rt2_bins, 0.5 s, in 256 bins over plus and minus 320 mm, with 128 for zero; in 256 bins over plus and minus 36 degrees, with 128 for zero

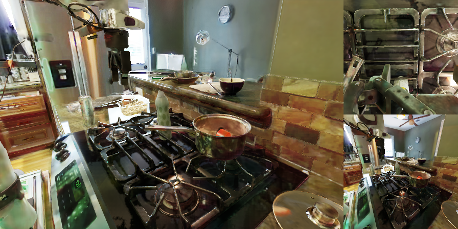R 374 78 268, -4 -1 -100, -1 100 -1, 87. Camera 175 -537 387, 52 78 -35, 83 -56 -1

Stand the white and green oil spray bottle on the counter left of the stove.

0 158 122 120 132 33 130 1
